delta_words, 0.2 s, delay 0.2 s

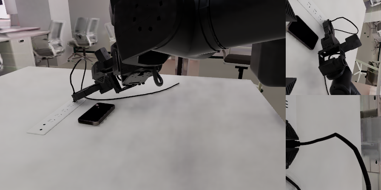R -269 333 835, -87 45 19, 22 1 98, 15. L -56 172 569, -23 53 82, 96 1 27, 99. Camera 362, 0 37 93, 100 0 0

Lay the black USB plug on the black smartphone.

R right 1 up 8 near 1 tipright 1 close 15 L right 0 tipaway 0 open 1
